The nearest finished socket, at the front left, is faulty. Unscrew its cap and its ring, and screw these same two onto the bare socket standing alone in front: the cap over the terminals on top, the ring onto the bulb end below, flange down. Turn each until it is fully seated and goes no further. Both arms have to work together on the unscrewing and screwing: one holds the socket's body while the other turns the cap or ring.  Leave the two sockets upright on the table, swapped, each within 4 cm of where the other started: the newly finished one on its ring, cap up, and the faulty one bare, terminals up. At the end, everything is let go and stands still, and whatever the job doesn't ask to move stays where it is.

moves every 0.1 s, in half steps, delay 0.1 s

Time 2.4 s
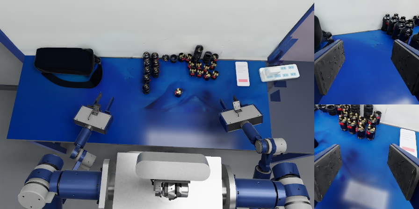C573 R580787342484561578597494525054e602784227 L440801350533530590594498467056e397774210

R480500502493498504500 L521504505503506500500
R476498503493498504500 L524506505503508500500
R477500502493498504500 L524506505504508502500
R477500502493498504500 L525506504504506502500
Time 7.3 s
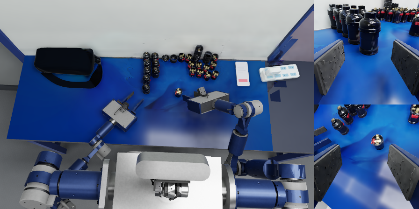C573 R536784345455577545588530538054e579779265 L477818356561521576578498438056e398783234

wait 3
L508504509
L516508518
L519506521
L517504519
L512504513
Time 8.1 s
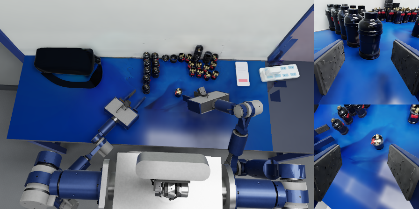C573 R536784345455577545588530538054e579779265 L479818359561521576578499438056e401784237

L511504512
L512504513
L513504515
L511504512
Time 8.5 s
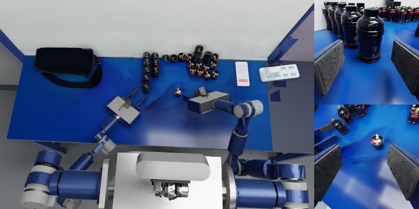C573 R536784345455577545588530538054e579779265 L482820362561521576578499438056e403784240

L509502510
L508502512
L507502507
L505500506
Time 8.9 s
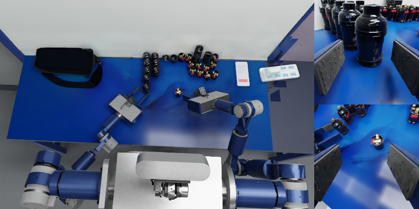C573 R536784345455577545588530538054e579779265 L483821364561521576578499438056e405785242

L505502506
L507502507
L507500507
L505500506
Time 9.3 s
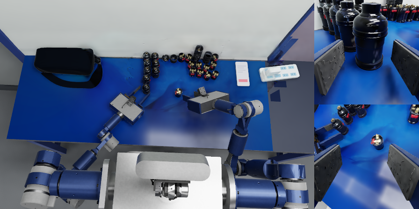C573 R536784345455577545588530538054e579779265 L485821365561521576578499438056e407785243

L504502507
L503500506
L504500504
L505502506
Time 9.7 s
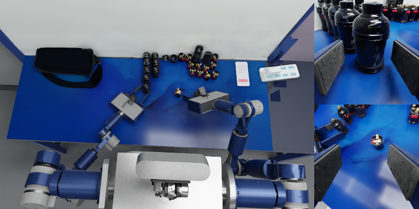C573 R536784345455577545588530538054e579779265 L485821367561521576578499438056e407785245

L507502507
L507500507
L504500507
L503500506
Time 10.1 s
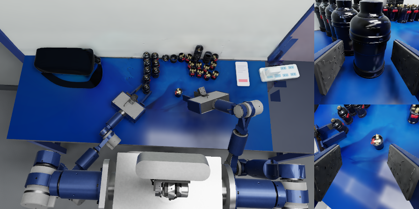C573 R536784345455577545588530538054e579779265 L487822368561521576578499438056e409785246

L503502503500500500460
L503500500500500500460
L500500500500500500465
L500500500500500500466
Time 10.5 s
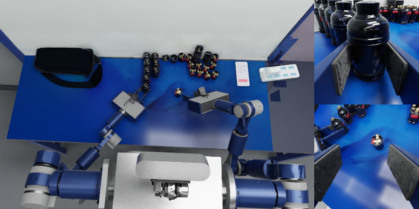C573 R536784345455577545588530538054e579779265 L487821369561520576578499438035e409785247

L500500500500500500466
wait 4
L500488497
L500476497500500503490
L500472497
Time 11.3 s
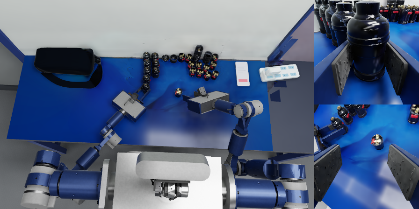C573 R536784345455577545588530538054e579779265 L487820369561521576578500438035e409785246

L500478497
R494500500 L510484493505502506490
R489502502 L519486491511504512490
R487504504 L522486491512504513490
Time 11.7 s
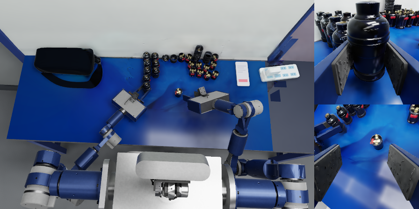C573 R536785345455577545588529537054e579779265 L488816368561521576577504437035e408785246

R490504504 L520484493511504512490
R483504505 L519490494509504510490
R476506506 L517494495507504510490
R474508507 L519494494507504510490
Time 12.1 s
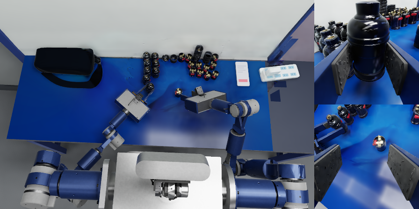C573 R533786346455577545588529537054e578778264 L493813366562521576575515435035e410785245

R474508507 L519492494509504510490
R473506506 L519492494509504510490
R480506505 L520492493509504510490
R487504504 L525492491512504513490
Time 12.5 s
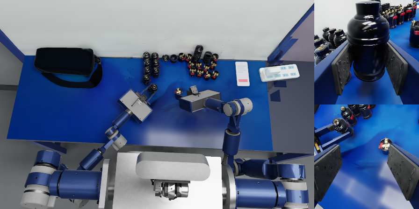C573 R528787348455577545588529537054e576778264 L497811365562521575571525434035e412786244

R490502504 L526492493512504513490
R491502502 L522492494509504510490
R491502502 L520492493508504512490
R491502502 L523492493511504515490
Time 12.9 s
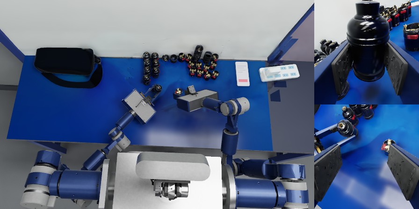C573 R526788348455577545588529537054e575777264 L502809363563520575566537435035e416786244

R491502502 L525492491512504513490
R491502502 L522492494509504510490
R491502502 L519494494508504509490
R493502501 L517494495508504509490
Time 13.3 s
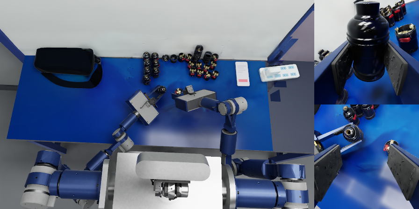C573 R524788349455577545588529537054e574777264 L506808362563520575561547436035e418786243

R493502501 L517494495507502510490
R493502501 L514494495507502510490
R494502503 L514494495507504507490
R496502501 L513496496505502506490
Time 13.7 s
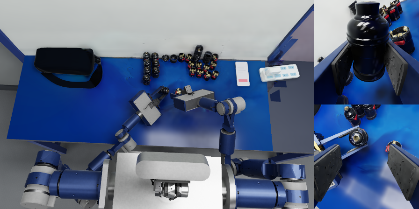C573 R522789349455577545588529537054e573777264 L510807361563521574555555437035e420785243

L506498497
R499500501 L506496497503500503490
R497500503 L507494496
R496500501 L507494496501502501490
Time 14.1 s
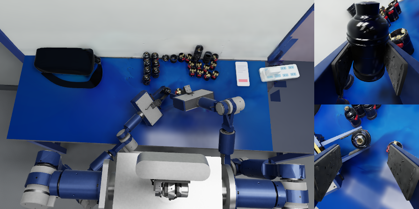C573 R522789349455577545588530537054e573777264 L511806360563521575553558438035e421785243

L507496496
R497502500 L504496496503502503490
R496502501 L504494496
L506494497
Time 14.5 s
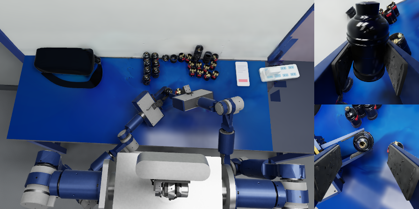C573 R521789349455577545588529537054e573777264 L513805359564521574552559438035e421785243

R499500501 L506496497501500501490
R499502501 L506494497503500503490
R496502501 L507494496
R496500501 L506494495501500501490
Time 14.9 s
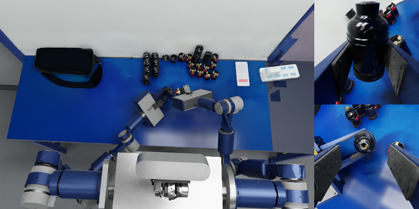C573 R521790349455577545588530537054e572777264 L514804359564521574551561439035e421785243

L504496496503502503490
R499500501 L504496499
L503498500
hold
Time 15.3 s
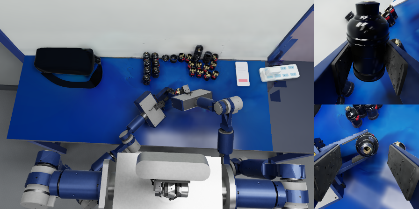C573 R520790349455577545588530537054e572776264 L515803358564521574550562439035e422785243

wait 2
R494510505497500500500
R491520511
R491522514497500500500
R492518512
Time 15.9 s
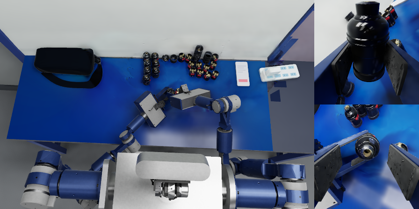C573 R519792351455578544588530537054e572776264 L515803358564521574550562439035e422785243

R491516511
R492518510499498499500
R494516508
R493512507
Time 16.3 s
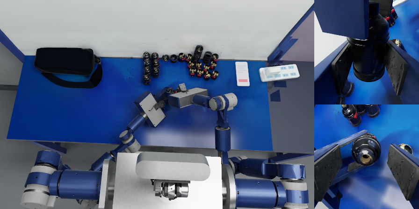C573 R517796353455579542588530537054e571776265 L515803358564521574550562439035e422785243

R493512507
R494510505
R497504503500500500460
R500500500500500500460
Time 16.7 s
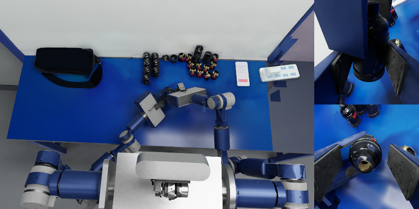C573 R516798354455579543588530536047e571776265 L515803358564521574550562439035e422785243

R500500500500500500460
R500500500500500500460
R500500500500500500460
R500500500521464478490
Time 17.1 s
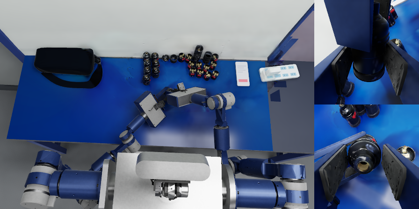C573 R516798355455579543588530536040e573776266 L515803358564521574550562439035e422785243

R500500500542426460490
R501500499549412453490
R503500500549414453490
R503498500548414454490
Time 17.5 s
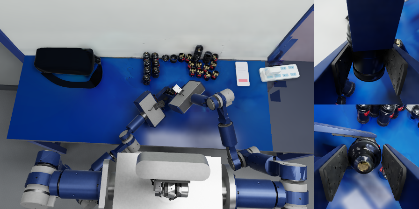C573 R516798354456578543560490580040e586776273 L515803358564521574550562440035e422785243

R503498500546414453490
R503498500549416453490
R503500500549416453490
R503500500548414454490
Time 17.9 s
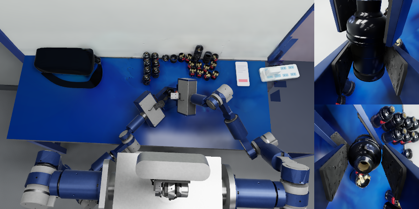C573 R516798354456579543491449585040e601770284 L515803358564521574550562440035e422785243

R503498500546414453490
R503498500549414453490
R503498500548414454490
R504492499525454474490
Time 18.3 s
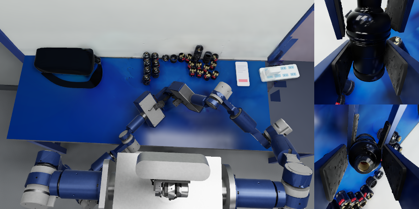C573 R516798354456579542428440536040e612762293 L515804358564522574550562439035e421785243

R507486496506490495490
R509482492
R512480489
R510482491
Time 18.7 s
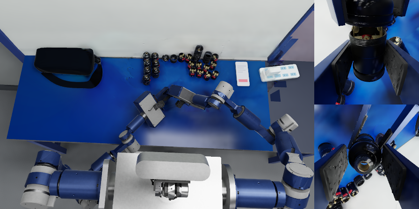C573 R517795352455579542420444521040e615758296 L515804358564521574550562439035e421785243

R506492495
hold
hold
hold
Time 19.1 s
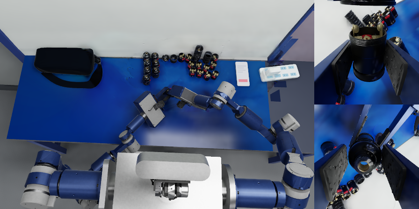C573 R518793351455579542420444521040e617757297 L515804358564521574550562439035e422785243

R503490494 L501508499496498496490
R509482489 L504516499493498493490
R511478488 L506518497492498491490
R511480488 L504516499492500494490
R511480488 L512512492489500491490
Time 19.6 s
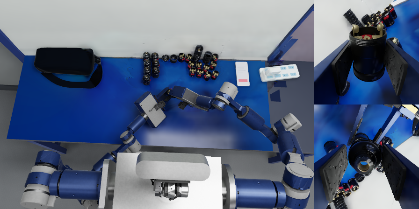C573 R520790349455579542420444522040e618756297 L516806358564521574553558438035e424785242

R511478488 L519508488488498487490
R511476488 L521508484488498487490
R509480489 L519506485489498488490
R506490495 L519508485488498487490
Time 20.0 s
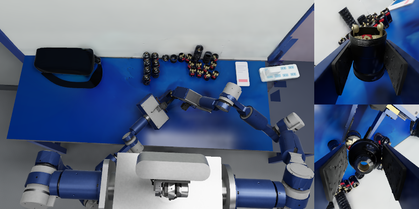C573 R522785346455579542420444522040e619755298 L519807355565522573558548434035e427784240

L522508486485498487490
L523508484485498487490
L519506485489500488490
L518506487489498488490
